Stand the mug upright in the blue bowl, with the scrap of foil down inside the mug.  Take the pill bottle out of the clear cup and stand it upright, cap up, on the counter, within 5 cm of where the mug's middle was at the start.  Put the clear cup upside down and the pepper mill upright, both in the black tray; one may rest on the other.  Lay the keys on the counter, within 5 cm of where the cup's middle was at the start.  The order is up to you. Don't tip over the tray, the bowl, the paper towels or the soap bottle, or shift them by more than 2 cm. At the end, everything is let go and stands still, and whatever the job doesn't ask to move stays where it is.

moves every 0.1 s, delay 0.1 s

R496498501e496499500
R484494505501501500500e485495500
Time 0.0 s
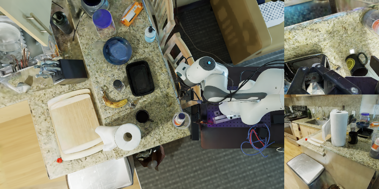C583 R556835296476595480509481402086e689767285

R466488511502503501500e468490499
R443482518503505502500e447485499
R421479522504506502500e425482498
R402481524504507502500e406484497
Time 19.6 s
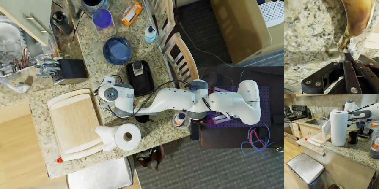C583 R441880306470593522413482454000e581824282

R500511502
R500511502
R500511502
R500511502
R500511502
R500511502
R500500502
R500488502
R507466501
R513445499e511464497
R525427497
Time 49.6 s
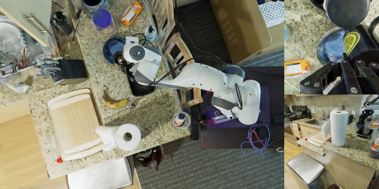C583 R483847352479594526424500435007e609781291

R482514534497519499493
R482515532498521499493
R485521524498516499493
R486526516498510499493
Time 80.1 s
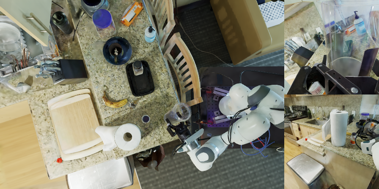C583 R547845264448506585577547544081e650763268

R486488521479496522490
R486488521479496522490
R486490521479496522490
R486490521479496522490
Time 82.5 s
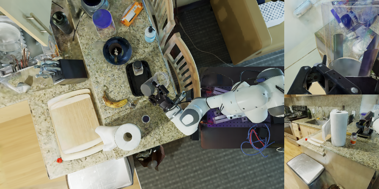C583 R515831305433501574455579459081e654762283

R478524513479496520490
R479524513479497520490
R481524512480497520490
R481525511480497520490
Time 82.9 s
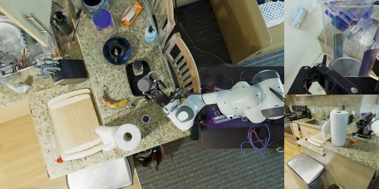C583 R510834310433498574440559446081e648763280

R483525510480496520490
R484525509479496520490
R486525508479497520490
R487524507479497520490
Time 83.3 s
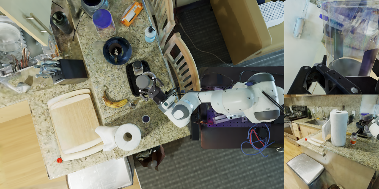C583 R506838314432495573430533437081e641764278

R488524506480497519490
R490523505481497518490
R493526503487498512490
R495528502492498507490
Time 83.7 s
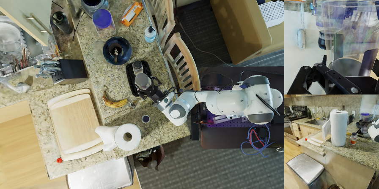C583 R504843316432495573426507433081e636766275

R496527500495498503490
R497525500497499501490
R498520500
R499516500
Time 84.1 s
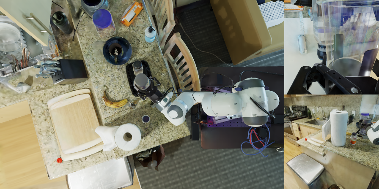C583 R503850317432495573427502432081e631767273

R500513500
R500512500
R501509499
R501508499
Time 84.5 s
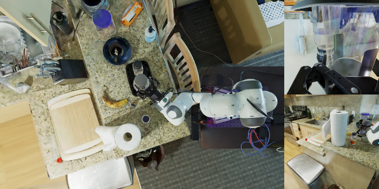C583 R502852317432495573427502432081e629768272

R501506499498499501514
R501506499498499501505
R501505499498499500505
R501506499
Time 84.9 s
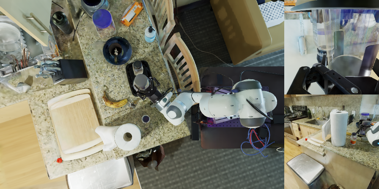C583 R502852317432495573427501432085e629769271

R502507499
R502507499
R502506499
R502505499
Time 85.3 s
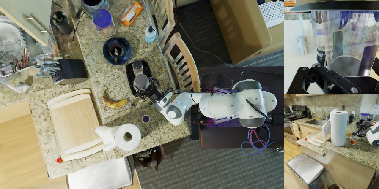C583 R502853317432495573427500432086e628769271

R502504499
R501502499
hold
R506492494
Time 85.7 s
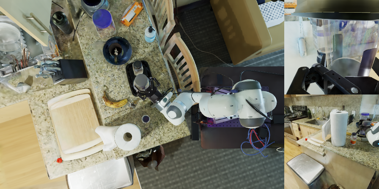C583 R502854317431496573427500431086e629769271

R512484488
R520468477
R528454469
R522440464
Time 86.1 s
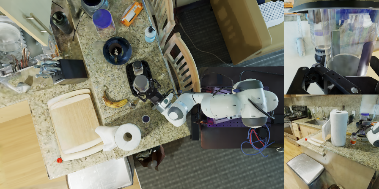C583 R503851312430496571429499430086e632767272

R515432462
R503429463501503499500
R494430465502504499500
R487432467502504499500
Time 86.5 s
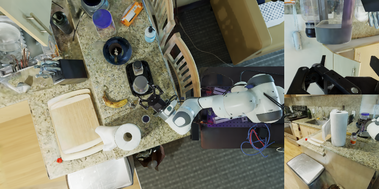C583 R505833300429496570430498429086e643764277

R482435467502504499500
R480437466502504498500
R478438465501504498500
R485457476501504498500
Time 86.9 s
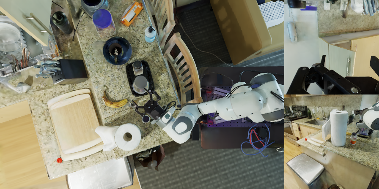C583 R499813289429495570430498429086e647763278

R491476486501504498500
R496493496501504497500
R498502499501504497500
R499503500500504497500
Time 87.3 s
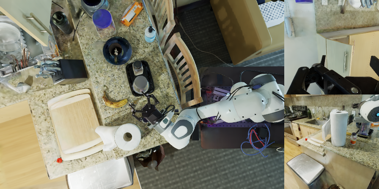C583 R496804285429494570430498429086e647763277

R499502500500504497500
R499499499501503498500
R499498499
hold
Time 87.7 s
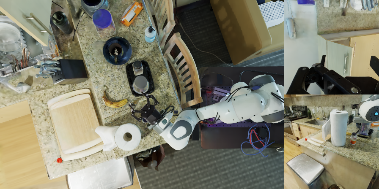C583 R496805285430496572428499430086e646763276

hold
R501499502
R501499502
hold
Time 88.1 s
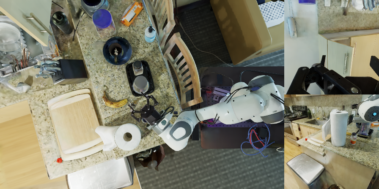C583 R495805284431496573427500431086e645763275

hold
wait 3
R501500501e501500501
R501502504499501498500e500500501
R502505508499504495500e499500500
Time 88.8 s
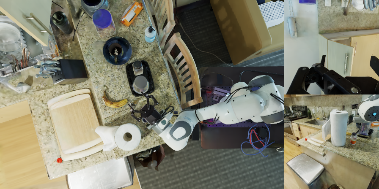C583 R496805285432496573427500432086e645763275

R503509513499506492500e497501499
R503513517499508488500e495501498
R503516522499510485500e493502497
R502520524498511482500e490502495
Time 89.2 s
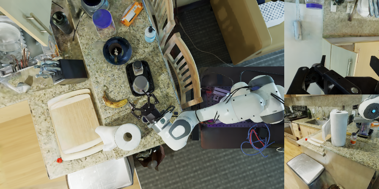C583 R497807288435501576424505435086e645763275

R502524526497511480500e487503494
R502528526496512477500e485504493
R503531524495511475500e483504492
R503533522493510473500e482505492
